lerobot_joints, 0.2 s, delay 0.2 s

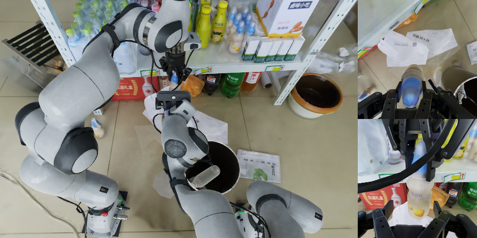R joints -21 -58 75 -143 16 170 46, 405 78 398, 91 12 -40, 13 -99 -2, 80. L joints -11 -6 -21 -97 -2 91 -5, 438 70 456, 0 0 -100, -45 -89 1, 41. Camera -173 11 1138, 52 3 -85, 9 -100 2
{"right_j1.pos": -21.5, "right_j2.pos": -58.4, "right_j3.pos": 74.9, "right_j4.pos": -143.3, "right_j5.pos": 16.5, "right_j6.pos": 170.0, "right_j7.pos": 46.1, "right_grip.pos": 89, "left_j1.pos": -11.4, "left_j2.pos": -5.7, "left_j3.pos": -20.6, "left_j4.pos": -96.7, "left_j5.pos": -2.0, "left_j6.pos": 90.5, "left_j7.pos": -5.2, "left_grip.pos": 46}

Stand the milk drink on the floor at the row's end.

{"right_j1.pos": -6.9, "right_j2.pos": -63.0, "right_j3.pos": 63.4, "right_j4.pos": -153.9, "right_j5.pos": 16.2, "right_j6.pos": 165.4, "right_j7.pos": 42.1, "right_grip.pos": 89, "left_j1.pos": -10.9, "left_j2.pos": -8.5, "left_j3.pos": -19.9, "left_j4.pos": -100.0, "left_j5.pos": -2.6, "left_j6.pos": 91.0, "left_j7.pos": 1.8, "left_grip.pos": 2}
